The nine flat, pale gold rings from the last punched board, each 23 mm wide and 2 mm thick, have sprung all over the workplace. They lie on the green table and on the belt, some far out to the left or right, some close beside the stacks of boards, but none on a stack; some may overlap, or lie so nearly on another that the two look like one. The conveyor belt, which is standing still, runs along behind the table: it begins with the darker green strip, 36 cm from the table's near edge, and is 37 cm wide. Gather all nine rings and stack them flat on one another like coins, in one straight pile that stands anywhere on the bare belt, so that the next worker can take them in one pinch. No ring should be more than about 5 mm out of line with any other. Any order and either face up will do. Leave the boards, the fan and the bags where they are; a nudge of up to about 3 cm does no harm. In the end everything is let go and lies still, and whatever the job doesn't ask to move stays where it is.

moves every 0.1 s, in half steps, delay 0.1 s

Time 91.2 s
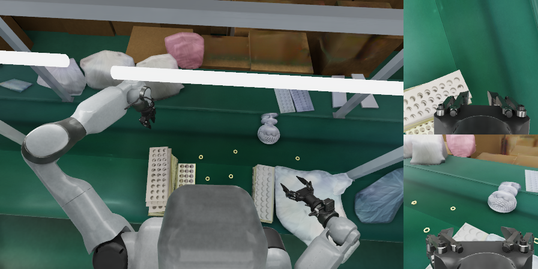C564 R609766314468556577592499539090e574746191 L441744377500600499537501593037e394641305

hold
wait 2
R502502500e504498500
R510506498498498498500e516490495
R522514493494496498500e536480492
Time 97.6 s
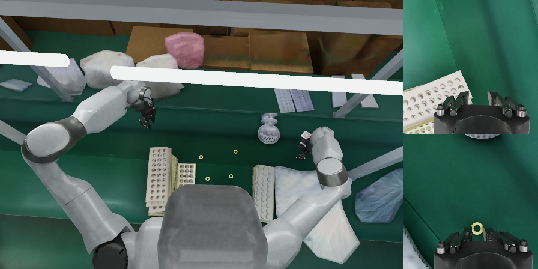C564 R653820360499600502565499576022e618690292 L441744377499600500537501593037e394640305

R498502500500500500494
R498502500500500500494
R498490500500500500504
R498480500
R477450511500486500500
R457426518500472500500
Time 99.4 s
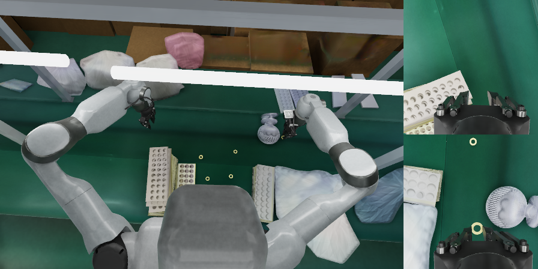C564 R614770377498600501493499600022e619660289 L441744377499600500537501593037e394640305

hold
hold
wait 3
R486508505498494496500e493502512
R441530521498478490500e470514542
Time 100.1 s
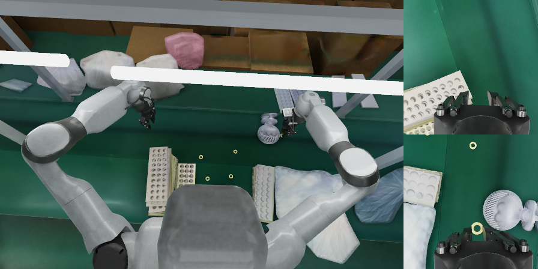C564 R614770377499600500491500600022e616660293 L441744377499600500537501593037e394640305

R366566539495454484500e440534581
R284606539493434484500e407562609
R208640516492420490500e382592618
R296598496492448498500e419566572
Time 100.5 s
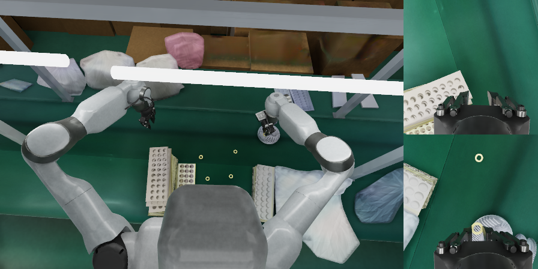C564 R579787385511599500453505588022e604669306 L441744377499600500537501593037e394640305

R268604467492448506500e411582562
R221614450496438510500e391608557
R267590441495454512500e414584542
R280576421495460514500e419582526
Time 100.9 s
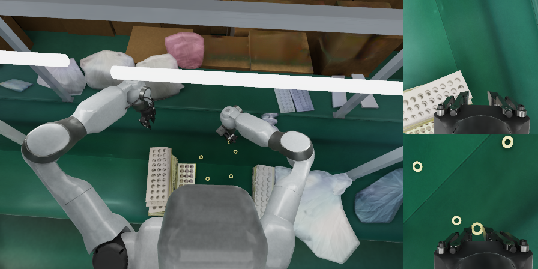C564 R532807376506600498425506565022e586686318 L441744377499600500537501593037e394640305

R296560432499462516500e421582516
R306552419495468518500e428572511
R410522456496486508500e466534504
R478502493
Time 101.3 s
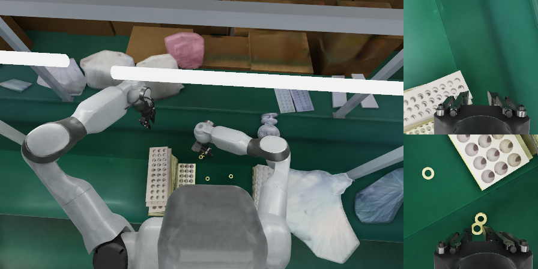C564 R503816366499600498414500550022e574697321 L441744377499600500537501593037e394640305

R496498502
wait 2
R496502500
R496506496
R494510492
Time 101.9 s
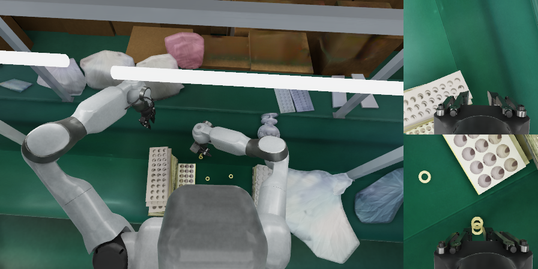C564 R503816366499600498414500551022e574698321 L441744377499600500537501593037e394640305

R496508494
R496508496
R496510496
R496512496
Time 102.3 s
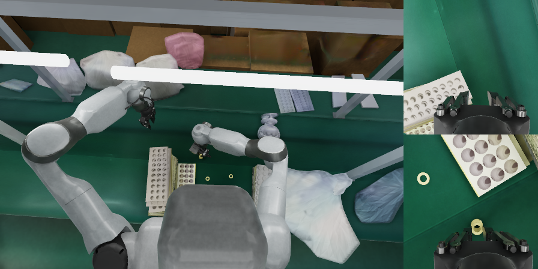C564 R502817365498600499414499551022e573699321 L441744377499600500537501593037e394640305

R498508496
R500504498
hold
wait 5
R500502498500500500514
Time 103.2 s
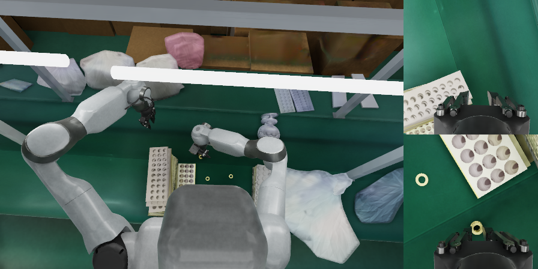C564 R501818365499600498414500551022e573700321 L441744377499600500537501593037e394640305

R500502500500500500508
R500500500500500500505
hold
hold
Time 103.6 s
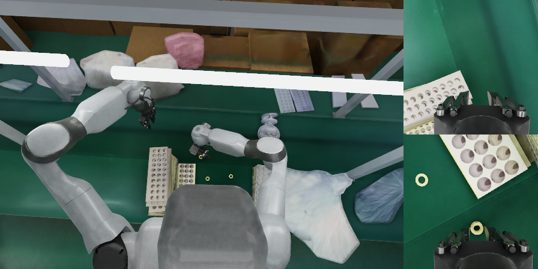C564 R501818365499600498414500551030e573700321 L441744377499600500537501593037e394640305

hold
R500496500500500500508
R500494500500500500508
R500484500500500500506
R502474500
R523454475500486500500
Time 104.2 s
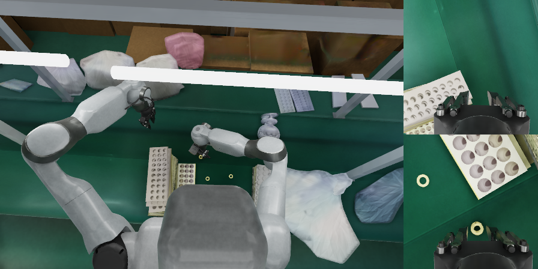C564 R501816364499600498414500550037e575698320 L441744377499600500537501593037e394640305

R544438448500472500500
R538456464500480500500
R522484491
R506498500
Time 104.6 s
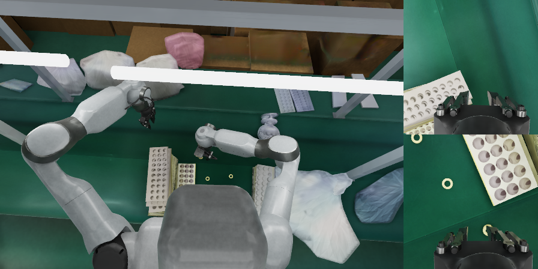C564 R506808358499600498408499539037e582693319 L441744377499600500537501593037e394640305

hold
hold
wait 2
R507506486502496500500e508502496
R516522449502488498500e521508489
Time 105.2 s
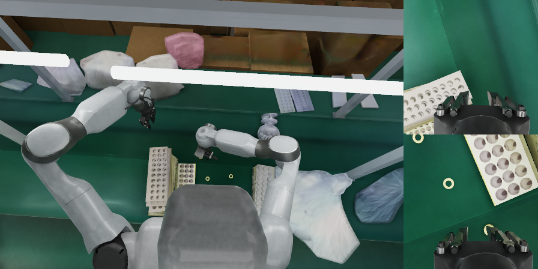C564 R507808357499600499407499538037e584693318 L441744377499600500537501593037e394640305

R521538405500478498500e533516480
R520544373496472500500e541522476
R518536371496474502500e539520474
R510522409496482502500e527512483
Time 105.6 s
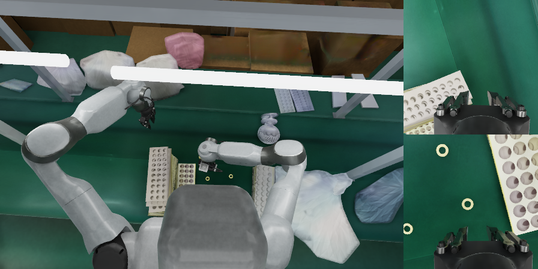C564 R510815337500600499402500521037e589695315 L441744377499600500537501593037e394640305

R504510456498492500500e512506491
R500502490
hold
hold
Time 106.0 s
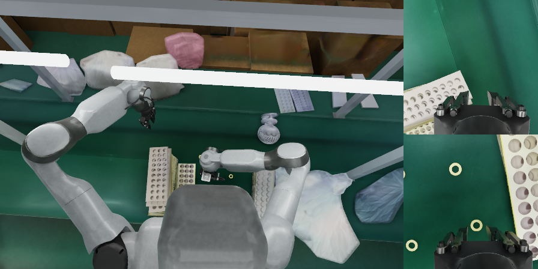C564 R510816332499600499402500518037e591696314 L441744377499600500537501593037e394640305

hold
R500504498500500500495
R500508498500500500495
R500512498
R500514500
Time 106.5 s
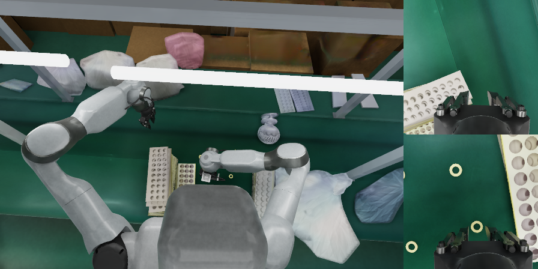C564 R511817331499600498402500518033e591697314 L441744377499600500537501593037e394640305

R500514500
R498510500
R498504500
hold
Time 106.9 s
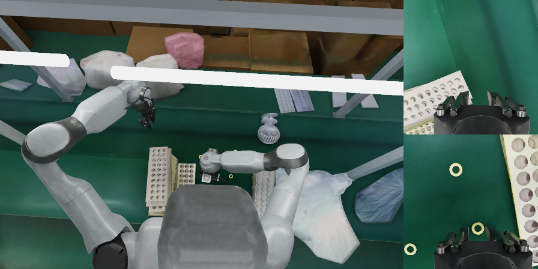C564 R511819331500600498402500518033e591698314 L441744377499600500537501593037e394640305

hold
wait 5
R498502500500500502483
R498502500500500502483
R502502500500500500488
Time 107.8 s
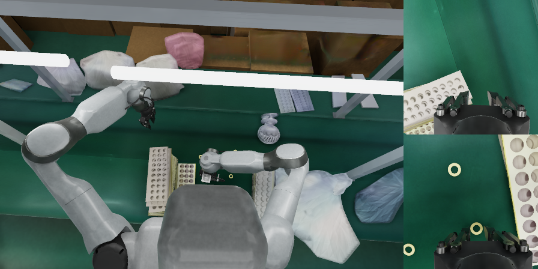C564 R510819331499600499402499518022e591698314 L441744377499600500537501593037e394640305

R502500502500500500494
R502500502500500500494
R502500500500500500494
R502490500500500500504
R502478502
R502454536500516500500
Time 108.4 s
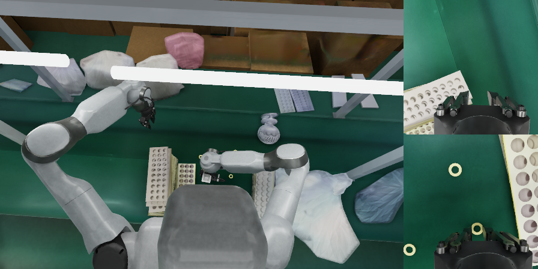C564 R511818331499600498402500518022e591697314 L441744377499600500537501593037e394640305

R500436572500530500500
R499454566502522502500
R497480530504506502500
hold
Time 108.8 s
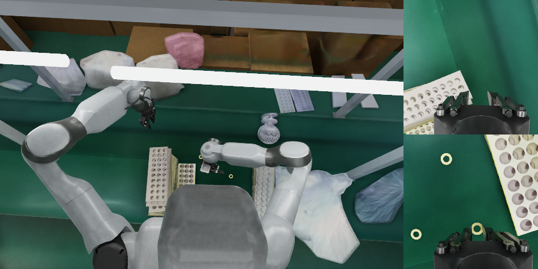C564 R512810340499600499405500531022e592694314 L441744377499600500537501593037e394640305

R496498498
hold
hold
R495502512500504500500e492502504
R484508545500510500500e473510513
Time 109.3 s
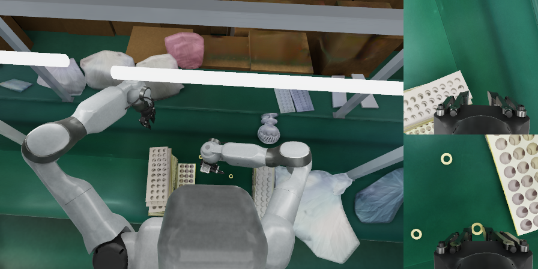C564 R512810340499600498405500531022e590695315 L441744377499600500537501593037e394640305

R470514582500518500500e449518523
R457516602502524500500e431524527
R451516601500524500500e423528526
R452512582500522502500e429524521
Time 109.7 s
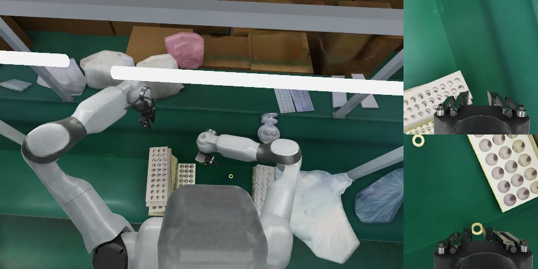C564 R506813358499600499411500545022e582697318 L441744377499600500537501593037e394640305

R464508552500514502500e451516512
R481502521e476508505
R490500504
R496500498
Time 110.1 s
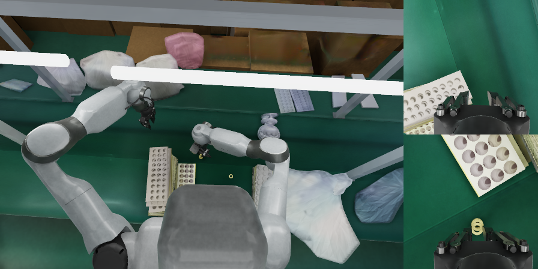C564 R502814365499600499414499551022e575700320 L441744377499600500537501593037e394640305

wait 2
R496504500
R498508498
R498512498
R498512500
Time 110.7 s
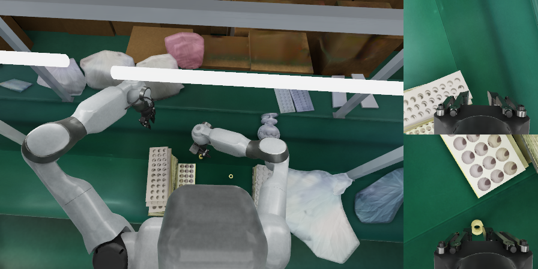C564 R502816365498600499414499551022e574701320 L441744377499600500537501593037e394640305

R498512500
R500510498
R500506498
hold
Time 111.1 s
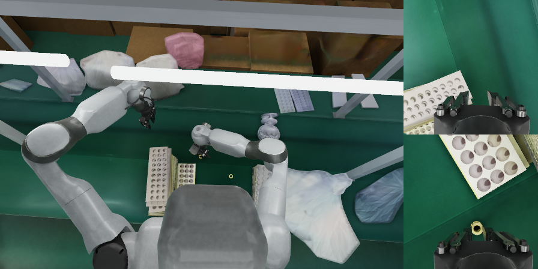C564 R501817364498600499414499551022e574701320 L441744377499600500537501593037e394640305

hold
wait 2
R502502502500500500514
R502502500500500500508
R500502500500500500505
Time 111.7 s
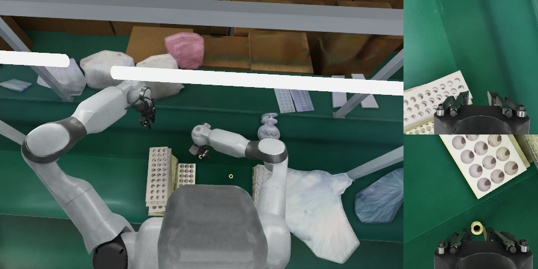C564 R501817365498600499414499551031e574701320 L441744377499600500537501593037e394640305

hold
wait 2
R500496500500500500507
R500494500500500500507
R500484500500500500506
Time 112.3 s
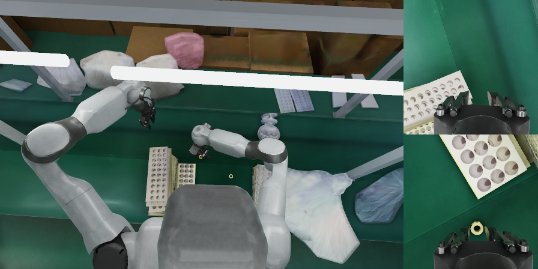C564 R501817364498600499414499551035e574701320 L441744377499600500537501593037e394640305

R500474500
R529452483
R558436465
R549454478
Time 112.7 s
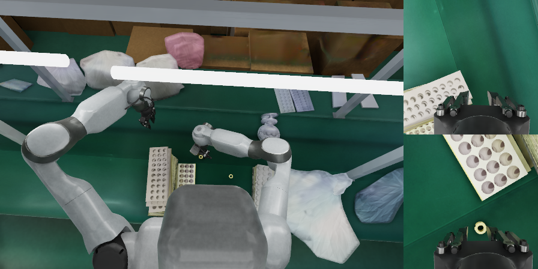C564 R506810360499600498413500550037e578698319 L441744377499600500537501593037e394640305

R522480497
R500494500
R498496498
hold
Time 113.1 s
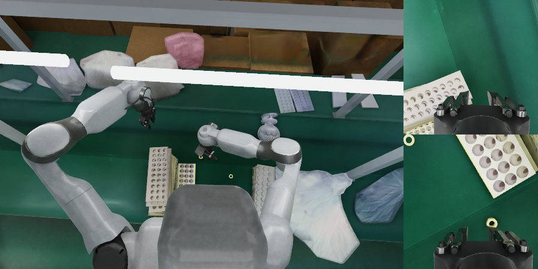C564 R509808360498600499414499550037e585695317 L441744377499600500537501593037e394640305

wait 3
R528506495502500498500e518492493
R593522473504498496500e563474473
R663540434504498494500e611456445
R695546388498502496500e636448417
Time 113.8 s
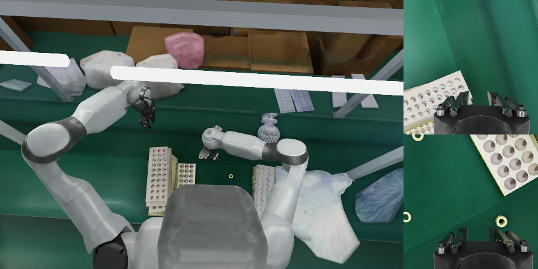C564 R523811354499600502413499549037e594691312 L441744377499600500537501593037e394640305

R668536366494504500500e626452408
R607520395494504502500e585468430
R546508448e538486464
R511502489
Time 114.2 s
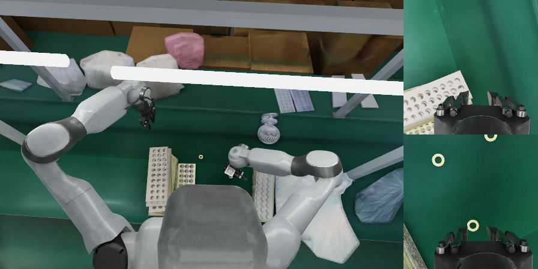C564 R545816335499600498414500551037e611685301 L441744377499600500537501593037e394640305

hold
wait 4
R502506498500500500495
R502510498500500500495
R502512498
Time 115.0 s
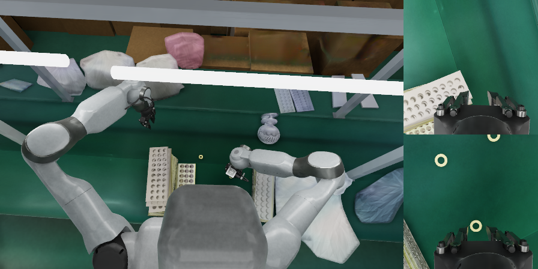C564 R545817335498600499414499551034e612685300 L441744377499600500537501593037e394640305

R502514498
R500514500
R500512498
R502508498
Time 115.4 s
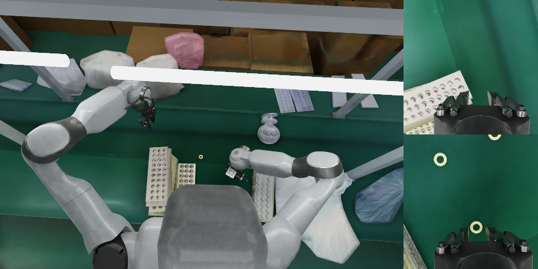C564 R545819335498600499414499551033e612686300 L441744377499600500537501593037e394640305

R502504498
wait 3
R500502500500500500493
R500500500500500500493
R500502500500500500495
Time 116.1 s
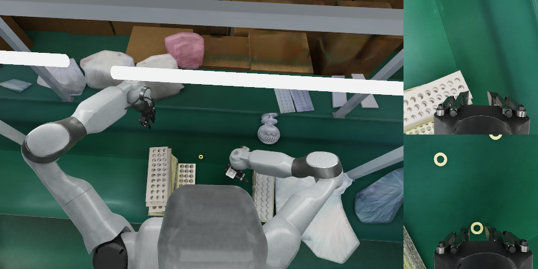C564 R545819335498600499414499551028e612686300 L441744377499600500537501593037e394640305

hold
R500502500500500500489
R500502500500500500489
R500502500500500500491
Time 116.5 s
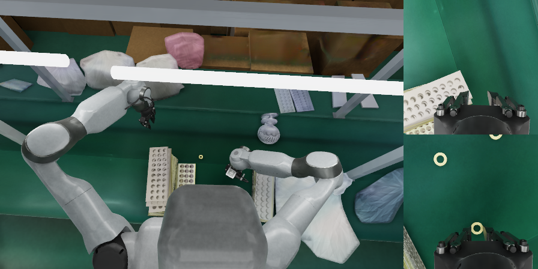C564 R545819335498600499414499551022e612686300 L441744377499600500537501593037e394640305

R500500500500500500494
R500500500500500500494
R500500500500500500494
R500490500500500500504
R500478500
R479456529
R459438560
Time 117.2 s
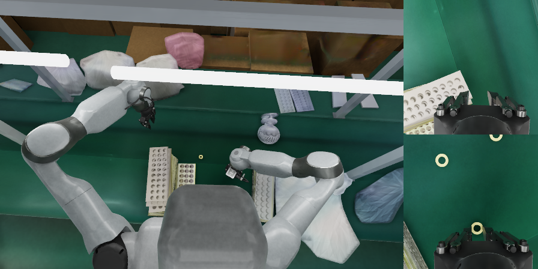C564 R545816335499600497414501551022e611685301 L441744377499600500537501593037e394640305

R463452556
R481478527
hold
hold
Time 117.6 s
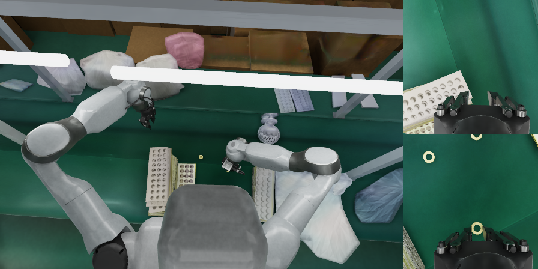C564 R540810342498600499414499551022e607684305 L441744377499600500537501593037e394640305

hold
R489502517500500498500e487506513
R455508556504498496500e452524540
R403512597506496496500e407546567
R351514607e370566576
R318514589500498504500e353574569
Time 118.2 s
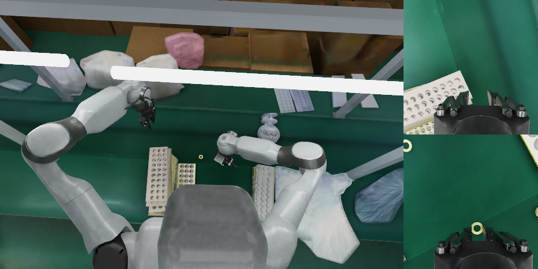C564 R527812358502600501414501550022e594690312 L441744377499600500537501593037e394640305

R320512553496500508500e364568549
R371510520494500506500e405548527
R438506505e456522510
R482502501
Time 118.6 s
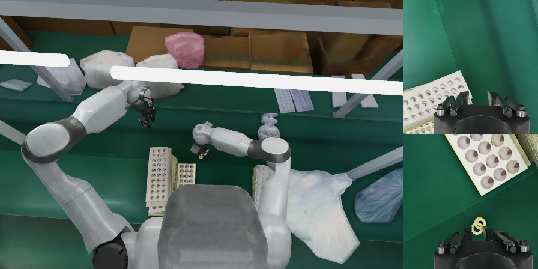C564 R502814365499600499414500550022e575699320 L441744377499600500537501593037e394640305

hold
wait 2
R500504500
R500508500
R500512498
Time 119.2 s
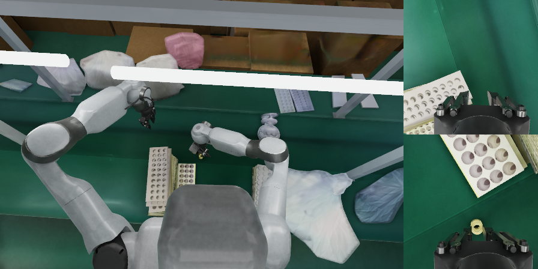C564 R502815365499600498414500551022e574700320 L441744377499600500537501593037e394640305

R498512500
R498514500
R500510500
R502506498
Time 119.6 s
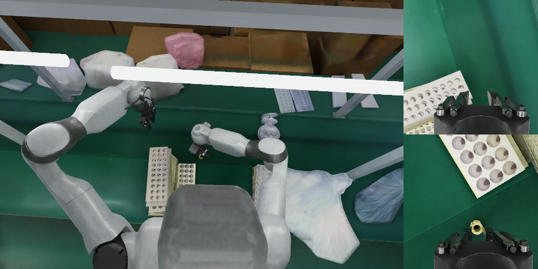C564 R501816365499600498414500551022e574701320 L441744377499600500537501593037e394640305

hold
hold
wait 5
R500502500500500500514
R500502500500500500508
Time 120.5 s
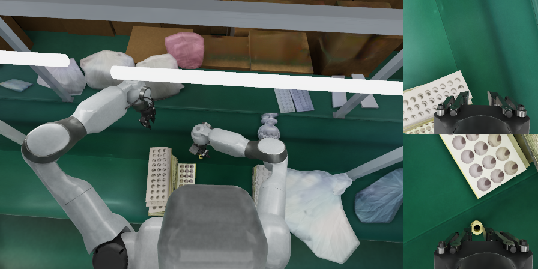C564 R501817365499600499414500551024e573701320 L441744377499600500537501593037e394640305

R500500500500500500505
hold
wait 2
R500496500500500500507
R500494500500500500507
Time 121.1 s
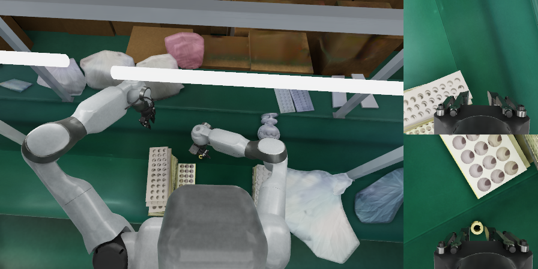C564 R501817365499600498414500550032e574701320 L441744377499600500537501593037e394640305

R500484500500500500506
R500474502
R529452521500516500500
R558436537502532502500
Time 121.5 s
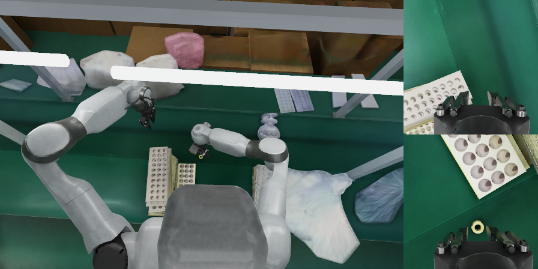C564 R503813364499600498415500553037e576699320 L441744377499600500537501593037e394640305

R548454536502522502500
R521482515500508500500e514482499
hold
hold
